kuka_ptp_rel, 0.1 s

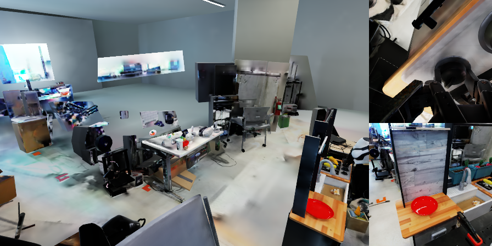R joints -47 91 -2 -44 0 159 -2, 542 -617 29, 25 -31 -92, 72 70 -4, 36. Camera 553 1550 992, 65 -69 -33, -73 -69 0

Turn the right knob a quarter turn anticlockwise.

PTP_REL {A1 -0.18, A2 -0.11, A3 0.31, A4 -0.18, A5 -0.32, A6 -0.03, A7 -1.42}
GRIP(0.5)
